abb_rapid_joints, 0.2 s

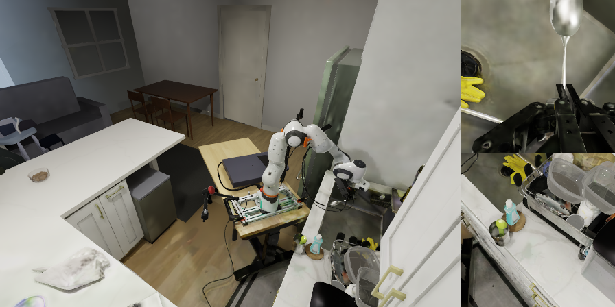R joints 41 0 16 -136 14 142 -23, 267 454 23, -7 18 -98, -93 34 13, 6. Camera 1031 -695 1117, -79 29 -54, 34 94 0
MoveAbsJ [40.9,-0.1,15.9,-135.9,13.6,142.1,-23.4], vmax, fine, tool0;
g_MoveTo 5.5;

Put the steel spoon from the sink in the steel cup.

MoveAbsJ [40.5,-11.4,12.9,-143.0,27.0,143.4,-39.3], vmax, fine, tool0;
g_MoveTo 0.2;
